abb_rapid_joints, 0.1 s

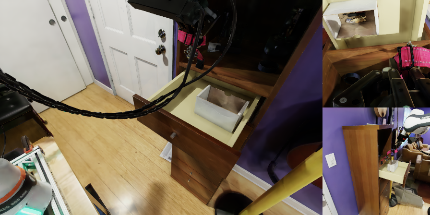R joints -17 -7 -8 -105 12 124 -27, 590 -233 152, 44 -1 -90, 5 100 2, 13. Camera 225 -475 318, 49 53 -70, 71 -70 -3
MoveAbsJ [-17.0,-6.5,-8.0,-105.3,12.4,124.0,-27.3], vmax, fine, tool0;
g_MoveTo 12.6;

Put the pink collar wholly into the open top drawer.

MoveAbsJ [-17.5,-8.9,-8.5,-112.3,11.3,126.8,-29.3], vmax, fine, tool0;
g_MoveTo 0.2;
